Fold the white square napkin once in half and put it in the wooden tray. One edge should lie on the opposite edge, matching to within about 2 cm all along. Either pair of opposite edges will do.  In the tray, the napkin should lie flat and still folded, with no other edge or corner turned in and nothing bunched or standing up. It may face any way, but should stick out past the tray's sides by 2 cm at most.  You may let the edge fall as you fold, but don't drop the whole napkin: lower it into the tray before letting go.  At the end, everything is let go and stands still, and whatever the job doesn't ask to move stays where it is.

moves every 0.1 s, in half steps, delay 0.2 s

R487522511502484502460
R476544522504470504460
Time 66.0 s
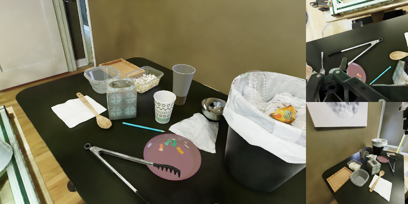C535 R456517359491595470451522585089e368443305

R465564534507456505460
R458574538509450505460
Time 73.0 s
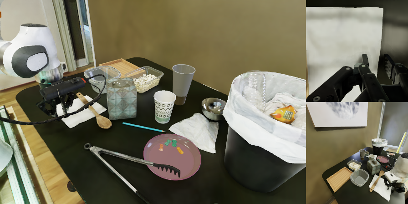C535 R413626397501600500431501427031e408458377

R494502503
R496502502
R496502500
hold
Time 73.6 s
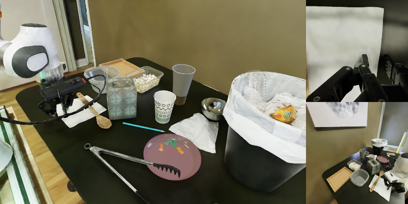C535 R413626397501600501431501428031e409458377

hold
R498502500498498502469
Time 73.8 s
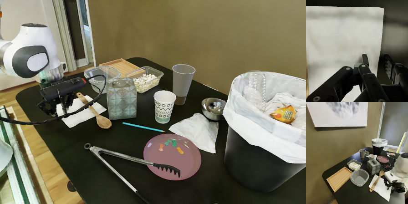C535 R412626397501600501431501427031e409458377

R498502498498498502469
R498502498498500500471
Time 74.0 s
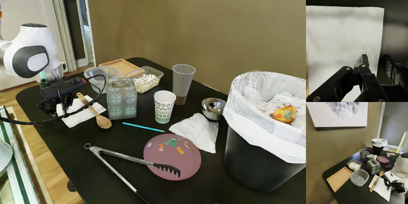C535 R412626397501600501432501427030e409458377

R495502490496500500482
R502504496498500500491
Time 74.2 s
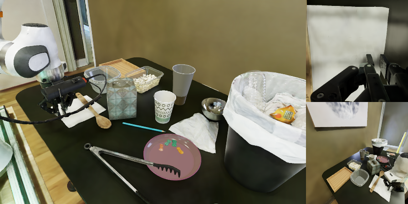C535 R412626398500600501432501427013e410458377

R501504494498500500491
R502504496498500500491
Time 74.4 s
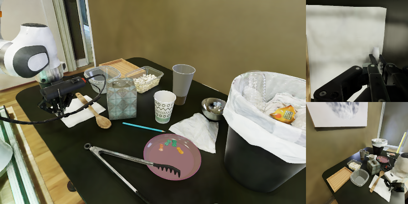C535 R412626398500600501432501427009e410457377

R502502496
R502502496
R502502496
R502502496
R508478501498502500491
R513452509498504500491
R524424520498508500491
R535398533500512500491
R548380544502514498491
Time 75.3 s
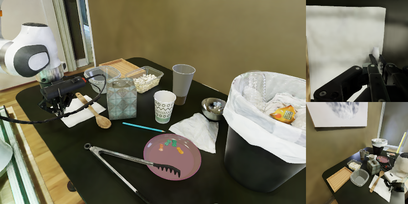C535 R412625398500600500432500427009e410456376

R555370547502518498491
R557374547502518498491
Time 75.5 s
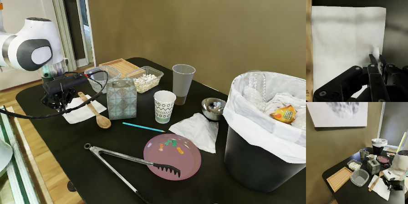C535 R414621401499600499431499428009e409453371

R553382547502516500491
R548396544502514500491
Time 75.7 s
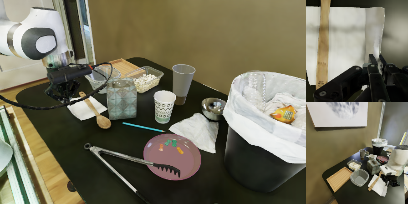C535 R419614405500600499429499430009e408448364

R546408542502512500491
R537416531502510500491
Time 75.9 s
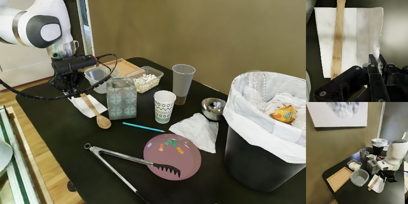C535 R423607409500600499427499432009e407444358

R528418521500508500491
R515418509500506500491
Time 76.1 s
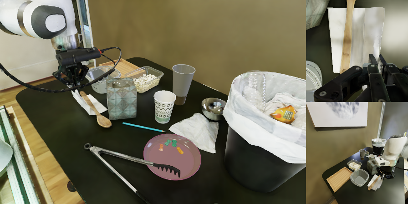C535 R426602413500600500426500433009e407442354

R508416499
R504404496502506498491
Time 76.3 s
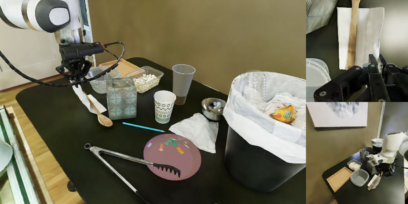C535 R428598415499600499425499434009e406441351

R501394494502506498491
R505372510504506498491
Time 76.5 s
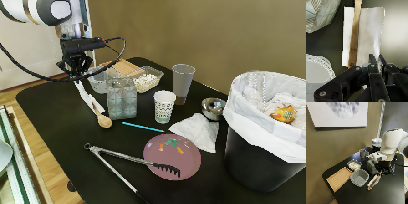C535 R429594416499600499425499434009e405440347

R508356523506506495491
R512344545507504493491
